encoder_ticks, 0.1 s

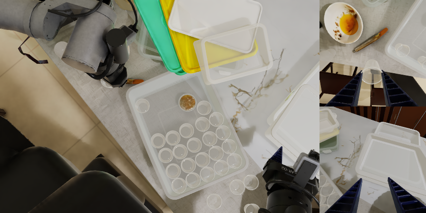R joints -6 -42 -4 -136 -37 73 -80, 430 -252 176, 76 21 -61, 33 -94 9, 55. L joints -49 76 -38 -131 85 94 19, 261 234 147, -1 0 -100, 10 -100 0, 40. Camera 204 -4 965, 11 10 -99, 68 -74 0
1975,1571,2008,500,1631,2884,1132,55,1493,2911,1610,558,3011,3123,2261,40

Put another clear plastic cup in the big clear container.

1975,1571,2008,500,1631,2884,1132,55,1471,2875,1586,592,2997,3118,2200,38
